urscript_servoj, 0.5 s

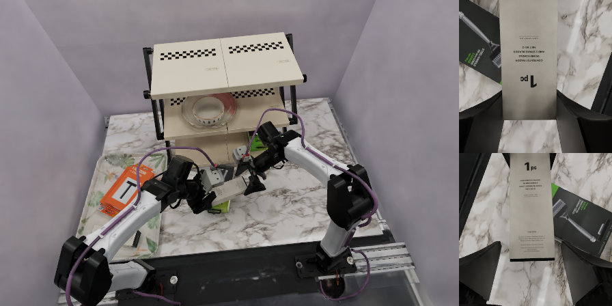R joints 24 100 79 -55 -58 -73, 270 -48 149, -23 82 -52, 97 26 -2, 75. L joints -34 76 54 -31 27 30, 234 78 127, 19 -66 -72, -96 -29 1, 56. Camera -140 20 962, 55 -4 -83, -10 -99 -2
servoj([0.4175, 1.7515, 1.3709, -0.9587, -1.0054, -1.2766]) # right
rq_move(25) # right
servoj([-0.5960, 1.3300, 0.9417, -0.5416, 0.4701, 0.5198]) # left
rq_move(85) # left

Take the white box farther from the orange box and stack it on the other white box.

servoj([0.2279, 1.6652, 1.4566, -1.3438, -0.9922, -1.5840]) # right
rq_move(47) # right
servoj([-0.4615, 1.0997, 0.8014, -0.6158, 0.4652, 0.5028]) # left
rq_move(116) # left
